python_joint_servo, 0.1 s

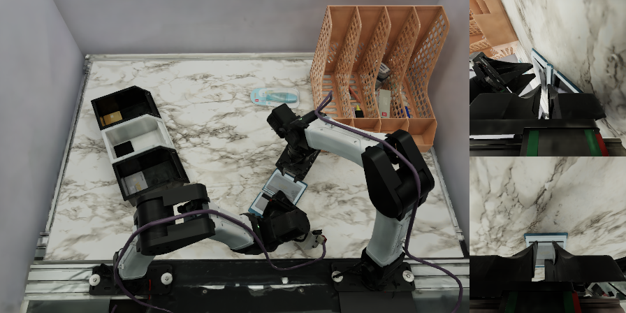R joints 34 107 71 -49 14 66, 284 -124 32, 19 -14 -97, -56 -83 1, 34. L joints -78 115 53 18 -36 61, 213 -89 26, 69 -46 -56, -46 32 -83, 15. Camera -170 43 955, 49 0 -87, -1 -100 0
right.servo_j([0.596, 1.859, 1.236, -0.863, 0.238, 1.158])
right.gripper.move(0.034)
left.servo_j([-1.366, 2.008, 0.922, 0.322, -0.626, 1.066])
left.gripper.move(0.015)

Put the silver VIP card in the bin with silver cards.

right.servo_j([0.598, 1.877, 1.230, -0.874, 0.238, 1.152])
left.servo_j([-1.367, 2.010, 0.927, 0.315, -0.632, 1.058])
left.gripper.move(0.005)
